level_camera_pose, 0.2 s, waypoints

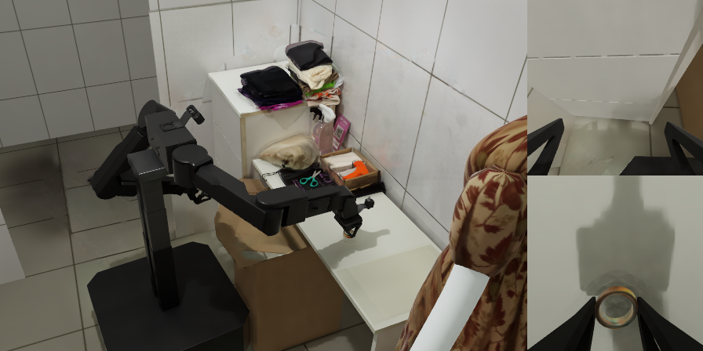R 307 1197 1395, 21 97 10, 39 1 -92, 39. L -279 1443 1977, 72 52 46, 45 15 -88, 100. Base. Camera 1239, 0 56 83, 100 0 0
R577799599521597510539501408039 L430861744572552546545515412100 B500500500

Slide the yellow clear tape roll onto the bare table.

R577800597522597510538501408024
